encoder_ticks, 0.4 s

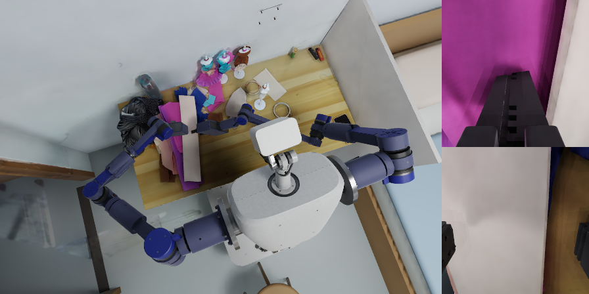R joints -32 98 42 -69 40 46 53, 432 185 36, 21 74 -63, -17 -61 -78, 56. L joints -11 54 -3 -96 -77 71 -44, 454 281 54, -3 -21 -98, -26 -94 21, 0. Camera 96 179 1359, 16 -6 -98, -35 -94 0
1681,3167,2521,1262,2501,2577,2648,56,1926,2663,2019,954,1170,2859,1549,0

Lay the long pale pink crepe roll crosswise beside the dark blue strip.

1693,3198,2526,1304,2498,2563,2638,56,1926,2663,2019,954,1170,2859,1549,0
